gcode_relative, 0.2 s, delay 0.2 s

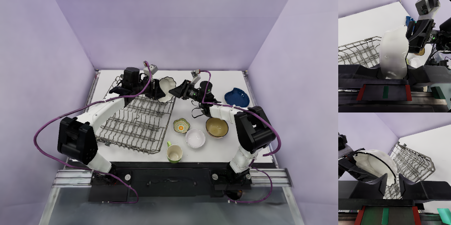R 414 -13 202, 60 80 -11, 49 -47 -73, 38. L 389 51 220, 48 -76 -43, -66 -64 39, 42. Camera -111 12 857, 51 0 -86, 0 -100 0

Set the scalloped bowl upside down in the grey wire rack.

T1 G91 G1 X-0.6 Y-0.5 Z0.5 A0.1 B-0.2 C0.0 S38.1
T2 G91 G1 X-0.3 Y-0.3 Z-0.1 A0.0 B0.0 C0.0 S29.4
